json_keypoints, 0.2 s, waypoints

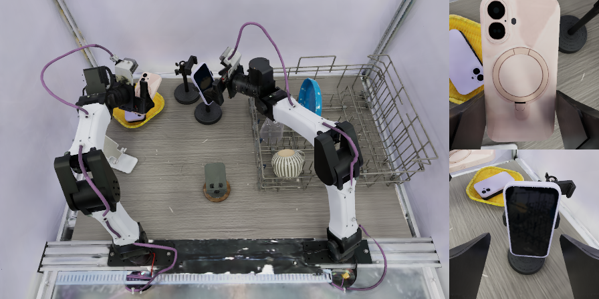R 503 70 238, 52 84 -15, 85 -51 9, 86. L 466 318 195, 72 -39 -57, -40 -91 12, 76. Camera -173 32 968, 50 1 -87, -1 -100 -1
{"right": {"points": [440.0, -31.2, 256.4, 457.5, 96.7, 233.7, 547.8, 42.3, 243.3]}, "left": {"points": [379.2, 365.4, 263.9, 446.8, 275.0, 201.0, 485.0, 361.9, 189.9]}}

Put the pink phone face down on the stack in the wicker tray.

{"right": {"points": [448.0, -19.8, 260.3, 472.5, 108.1, 242.5, 560.3, 48.0, 253.4]}, "left": {"points": [411.2, 381.4, 244.8, 489.8, 331.5, 164.4, 498.4, 385.2, 158.0]}}
